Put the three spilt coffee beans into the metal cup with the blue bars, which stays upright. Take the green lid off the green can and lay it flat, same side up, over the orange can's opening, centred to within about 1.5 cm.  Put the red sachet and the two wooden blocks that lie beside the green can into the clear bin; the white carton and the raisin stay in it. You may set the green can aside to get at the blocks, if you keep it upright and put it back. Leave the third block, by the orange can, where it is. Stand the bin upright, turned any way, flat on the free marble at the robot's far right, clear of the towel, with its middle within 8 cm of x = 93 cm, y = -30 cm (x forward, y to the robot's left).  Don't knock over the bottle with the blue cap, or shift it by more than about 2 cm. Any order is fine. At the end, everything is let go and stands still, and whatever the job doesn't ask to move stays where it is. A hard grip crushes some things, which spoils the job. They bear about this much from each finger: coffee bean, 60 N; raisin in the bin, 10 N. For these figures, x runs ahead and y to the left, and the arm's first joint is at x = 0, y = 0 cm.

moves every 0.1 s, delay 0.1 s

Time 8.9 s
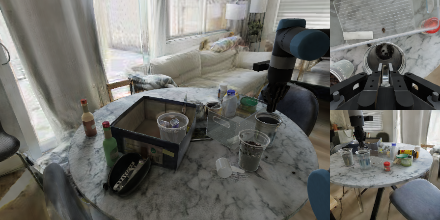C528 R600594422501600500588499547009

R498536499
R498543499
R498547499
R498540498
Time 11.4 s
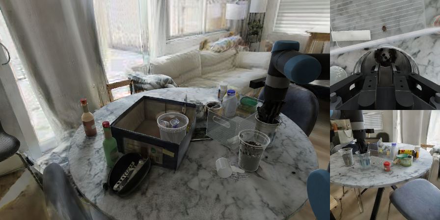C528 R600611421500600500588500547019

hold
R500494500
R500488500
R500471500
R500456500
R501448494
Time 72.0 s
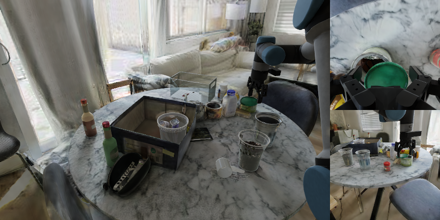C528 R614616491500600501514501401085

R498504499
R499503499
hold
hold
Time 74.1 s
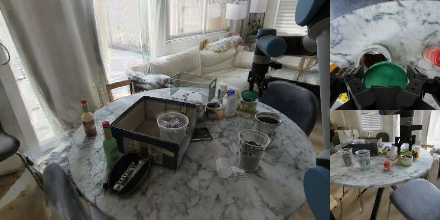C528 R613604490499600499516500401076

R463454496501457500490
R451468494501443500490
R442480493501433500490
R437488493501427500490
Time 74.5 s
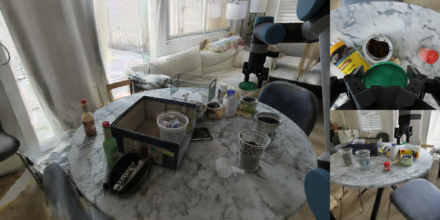C528 R604595489500600499550500414076

R434493492501424500490
R433495492501423500490
R432496492501422500490
R432497492501422500490
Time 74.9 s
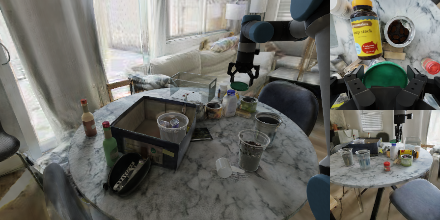C528 R589594487500600500592500460076

R434499492500423500490
R435500492500424500490
R442500493500432500490
R448500493500440500490
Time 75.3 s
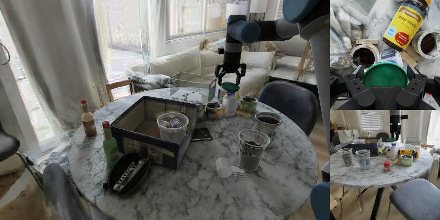C528 R573593485500600500597500523076

R460500495500454500490
R469500496500465500490
R480500497500478500490
R488500498500487500490
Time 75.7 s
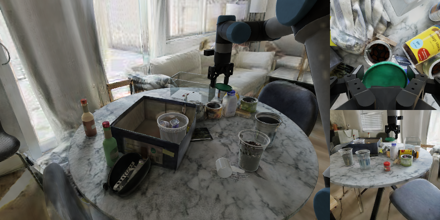C528 R564593484500600499582501557076

R493500499500493500490
R496500500500497500490
R498500500
hold
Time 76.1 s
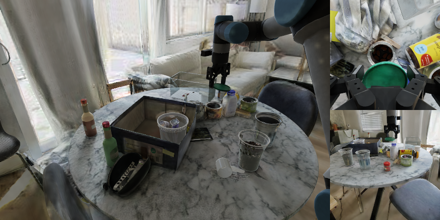C528 R563593483500600499579501562076

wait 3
R495502502
R489503505
R479510509
R471517513
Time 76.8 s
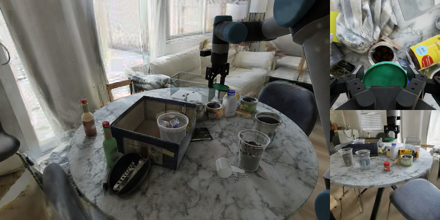C528 R561594484500600499579501562076

R474534511
R480548509
R488554506
R494556504
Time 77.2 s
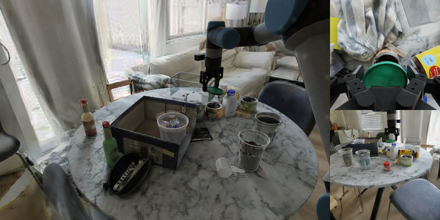C528 R555602487500600499579501562076

R498548501
R501539500
R502530499
R503523499
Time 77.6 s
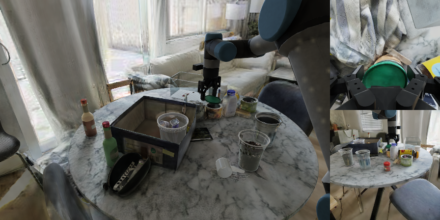C528 R554613487500600499579501562076

R503516499
R503510499
R503506500
R502504500
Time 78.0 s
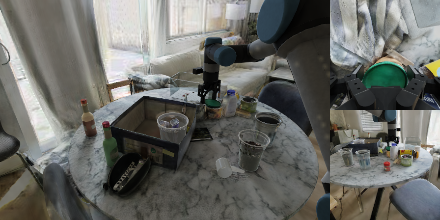C528 R555616487500600499579501562076

R502503500
R501502500
hold
hold
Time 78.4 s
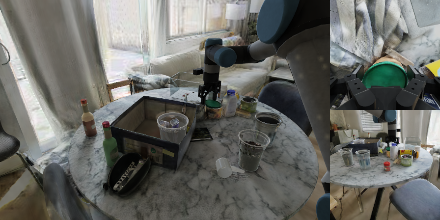C528 R555617487500600499579501561076

R500499500500500500514
R500498500500500500509
R500498500500500500509
R500499500500500500509
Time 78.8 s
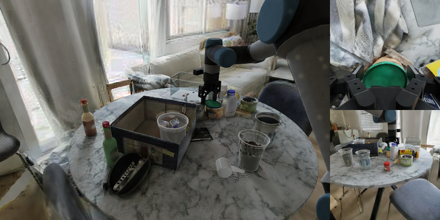C528 R555617487500600499579501561079

R500499500500500500506
hold
hold
hold
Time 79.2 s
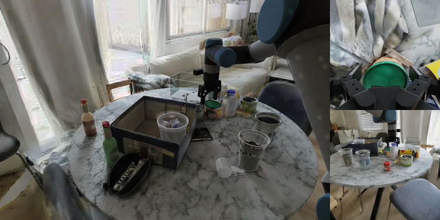C528 R555617487500600499579501561085

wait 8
R500493500
R500487500
R500470500
R500455500
R502439499
R505428499501499500500
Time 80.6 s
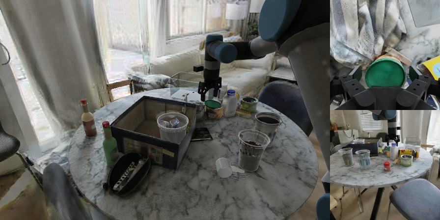C528 R555609487500600499579501561085

R517432496503499502460
R529439494505498504460
R552457489509497507460
R571472484511497509490
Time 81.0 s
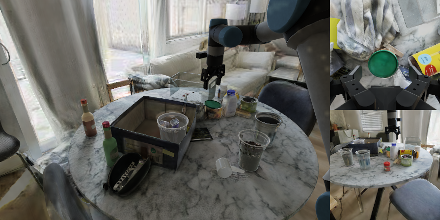C528 R560593487498600502578500562069

R588485480514496511460
R600493477516496513460
R605499476516495514462
R606502475517495514462
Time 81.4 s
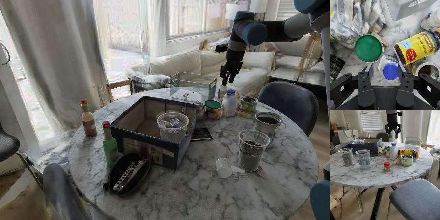C528 R582589483488598513576501565030

R596515475515495512477
R585526475513496510492
R565545476510497507500
R548560477507498505500
